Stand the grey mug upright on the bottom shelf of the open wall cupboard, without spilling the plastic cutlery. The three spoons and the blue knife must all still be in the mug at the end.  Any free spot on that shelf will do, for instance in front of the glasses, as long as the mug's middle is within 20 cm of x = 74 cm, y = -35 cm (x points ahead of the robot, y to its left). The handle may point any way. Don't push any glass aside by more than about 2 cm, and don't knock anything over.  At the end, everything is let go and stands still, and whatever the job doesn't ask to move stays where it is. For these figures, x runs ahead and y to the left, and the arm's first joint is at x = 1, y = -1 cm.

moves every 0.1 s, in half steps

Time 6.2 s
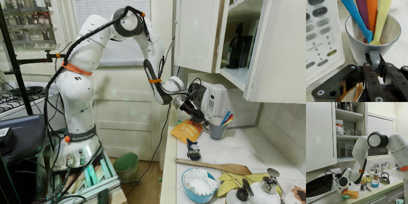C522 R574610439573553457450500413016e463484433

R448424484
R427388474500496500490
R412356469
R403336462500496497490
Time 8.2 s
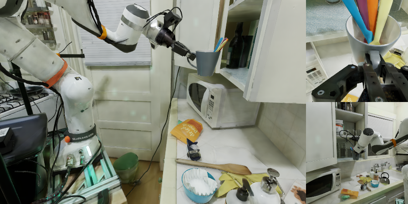C522 R542517419579553469462501407015e392467374

R528448520
R521472513
R513484507
R507488501
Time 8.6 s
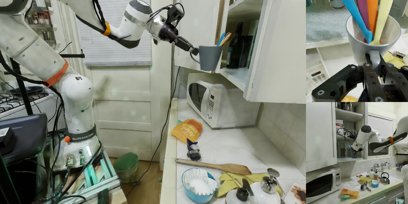C522 R545512422579553469464501407015e395466376

R501488499
R499486496
R499486496
R497486497
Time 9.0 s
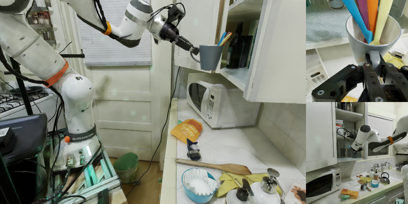C522 R545511422579553468462500407015e396466376

R499492499
R499496499
hold
hold
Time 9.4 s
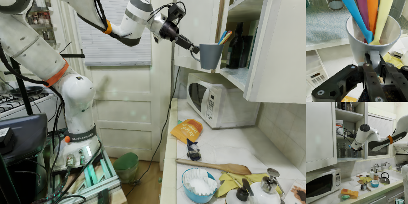C522 R545510422578553467461500408015e397466376

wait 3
R518498501500494500490
R540498503499488499490
R582494503499478499490
R619492506499472496490
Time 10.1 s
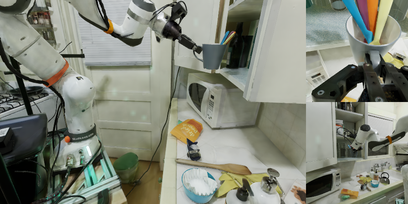C522 R550510421579554472467500406015e399465376

R644496506497472494490
R656502506496474493490
R658516509494476494490
R657528510494478494490
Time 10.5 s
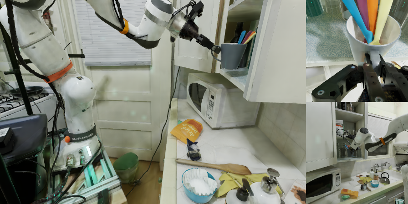C522 R569511419583553482478501402015e411462382

R631538513494484494490
R606544513496488496490
R572542516497490494490
R549536516500492494490
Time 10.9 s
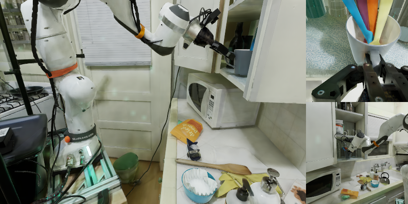C522 R583517419584552484483497401015e424460392

R531526511503494494490
R520520506504496496490
R513512504504498496490
R508510503504498496490
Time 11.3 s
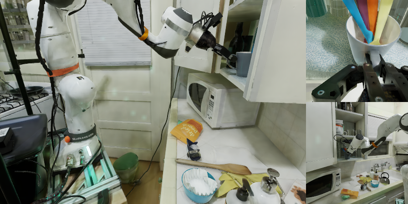C522 R585519420584552484484497401015e427461395

R507510504506498497490
R506510503506498497490
R506508503506498497490
R506508503506498497490
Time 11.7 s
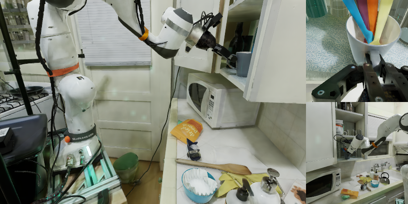C522 R586519420585551485484497401015e427461395

R506508503
R504508501
R501508501
R501508501
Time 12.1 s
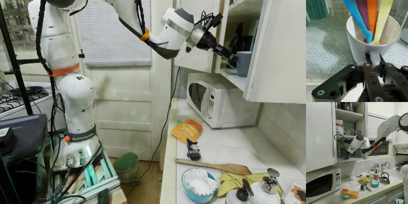C522 R586519420585550486485499401015e428461395

R500508500
R499508501
R499508501
R499508501
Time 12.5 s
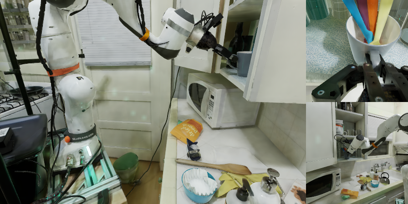C522 R586519420585550486485499401015e428461395

R499508501500500503540
R499506501500500503540
R496504501500500503540
R493498501500500500540
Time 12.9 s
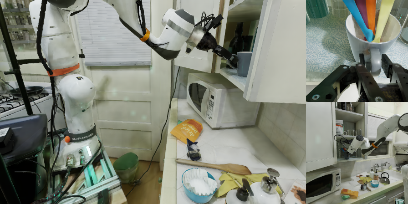C522 R587520421585551486485499401034e428461396

R475484503500500500540
R456472507500500500540
R422452510500500500535
R391438507501502501526
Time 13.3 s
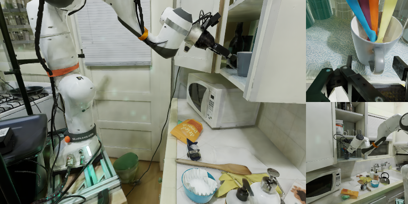C522 R585518423586550487486499401070e427460395

R370430502500502503518
R359432500499500504509
R370448497
R385464495497500506500
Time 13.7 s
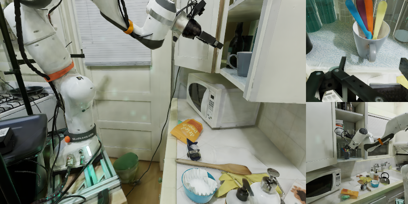C522 R570506426587548487485501401088e412461384

R412484491496500507500
R434496490497500508500
R453504487497500508500
R466508489496502507500
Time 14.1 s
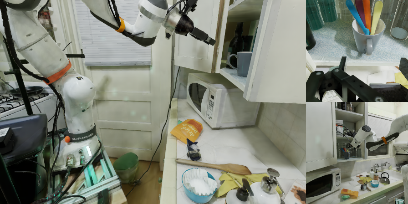C522 R563503426587548488486502401088e406463379

R472510489496502507500
R475508491496502507500
R476506490496502507500
R476506490496502507500
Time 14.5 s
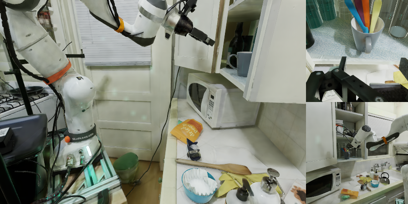C522 R563504425586549487485500401088e405463378

R479504493497500506500
R482502496
R489502497
R494502500
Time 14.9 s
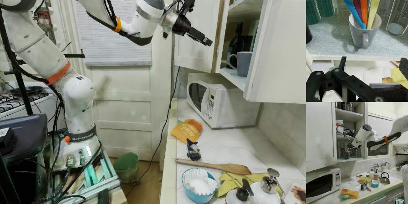C522 R560504424585551486485499401088e404464376

hold
R504502501
R506500500
R506500500
R507500499
R506500500
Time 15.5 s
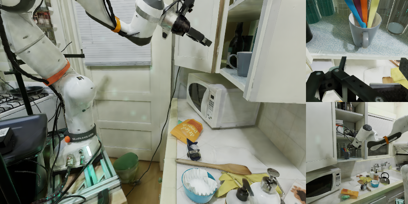C522 R559505424585551487485499401088e403464376

R506498500
R506498503
R506498503
R506498503
R506498500
R506498500
R504498501
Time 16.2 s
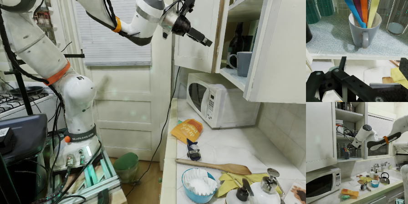C522 R560505424585551486485499401088e404464376

hold
hold
hold
hold
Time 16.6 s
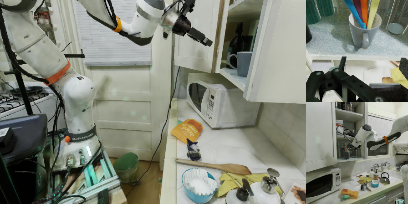C522 R560504424585551486485499401088e404464376

hold
hold
hold
hold
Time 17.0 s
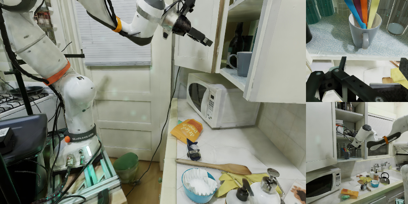C522 R560504425585551486485499401088e404464376

hold
hold
hold
hold
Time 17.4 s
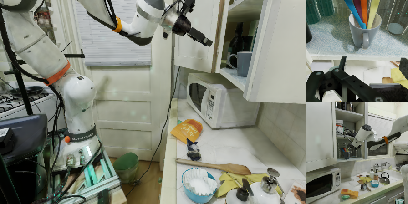C522 R560504425585551486485499401088e404464376

hold
hold
hold
hold
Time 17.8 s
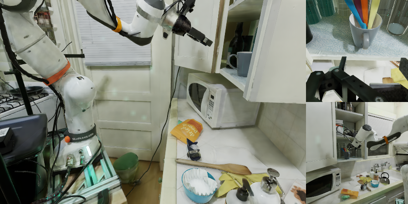C522 R560504425585551487485499401088e404464376

done
